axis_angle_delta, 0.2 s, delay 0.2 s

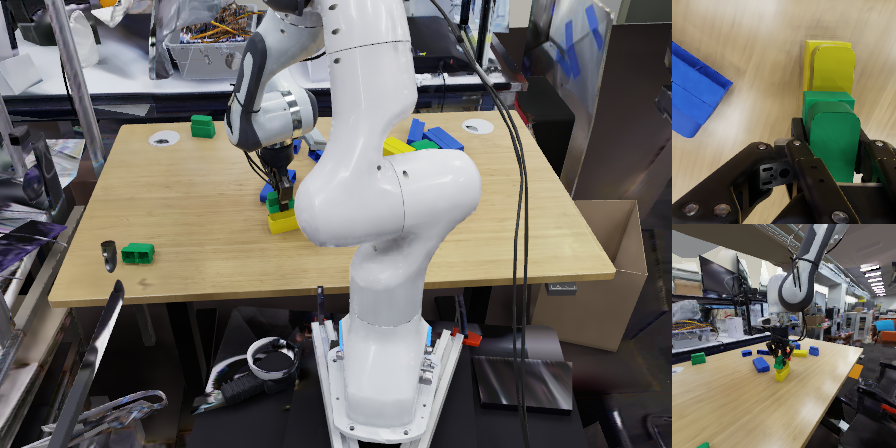R 465 255 75, 0 -2 -100, -89 -46 0, 31. Camera -683 -9 917, 78 9 -61, 11 -99 -1

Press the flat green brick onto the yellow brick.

position: -0.4 -0.3 0.4; rotation: 0.78 0.35 0.51 1.0; gripper: 0.0
